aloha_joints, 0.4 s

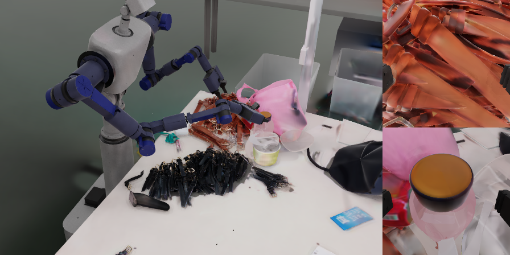R joints -42 114 69 -64 20 50 -35, 616 188 190, 49 69 -54, 82 -58 1, 82. L joints 72 85 -75 -129 5 99 -17, 363 438 121, 53 2 -85, 4 -100 0, 82. Camera 903 -1535 1301, -28 77 -56, 94 34 0
[1.256, 1.486, -1.302, -2.258, 0.087, 1.719, -0.297, 1.00, -0.741, 1.993, 1.212, -1.119, 0.343, 0.872, -0.604, 1.00]

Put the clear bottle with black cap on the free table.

[1.264, 1.484, -1.304, -2.257, 0.087, 1.710, -0.294, 1.00, -0.630, 2.021, 1.220, -0.860, 0.406, 0.715, -0.651, 0.93]
